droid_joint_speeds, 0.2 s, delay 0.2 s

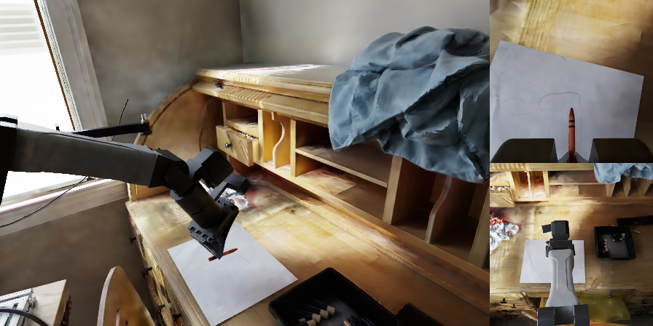R joints 2 127 101 -35 -5 -9, 503 24 75, 47 10 -88, 22 -98 1, 5. Camera 292 -462 512, 48 78 -39, 83 -55 -7

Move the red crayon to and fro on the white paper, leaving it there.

[0.02, 0.15, 0.01, -0.01, 0.02, 0.00, 1.00]
